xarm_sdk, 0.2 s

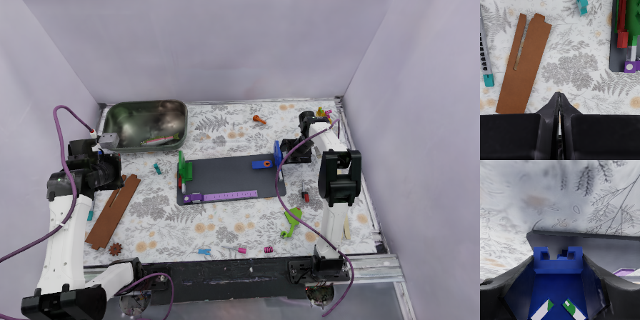R 432 -230 39, 5 24 -97, -100 -6 -7, 52. L 270 326 226, 57 1 -82, 2 -100 0, 0. Camera -81 -27 966, 48 -3 -88, -4 -100 1
right.set_servo_cartesian([431.8, -230.4, 39.2, -176.0, 13.7, -85.4])
right.set_gripper_position(471)
left.set_servo_cartesian([269.8, 326.3, 225.8, 179.9, -34.4, 0.9])
left.set_gripper_position(0)

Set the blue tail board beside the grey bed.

right.set_servo_cartesian([417.9, -226.9, 34.1, -179.8, 15.5, -86.7])
right.set_gripper_position(101)
left.set_servo_cartesian([269.8, 326.3, 225.7, 179.8, -34.4, 1.0])
